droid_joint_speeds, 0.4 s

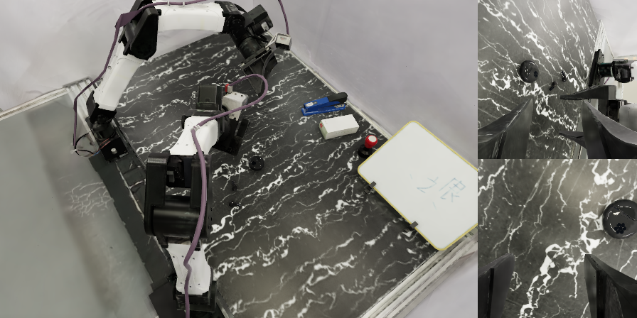R joints 53 103 71 -27 14 18, 278 12 86, 51 27 -81, 51 -86 3, 66. L joints -10 131 115 -50 69 2, 435 65 173, -2 -94 -33, -47 -28 84, 45. Camera 13 -445 831, 30 45 -84, 83 -56 0

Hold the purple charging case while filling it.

[0.09, 0.09, 0.07, 0.07, -0.37, -0.45, 0.26, -0.06, -0.25, -0.46, 0.34, -0.11, -0.12, 0.50]
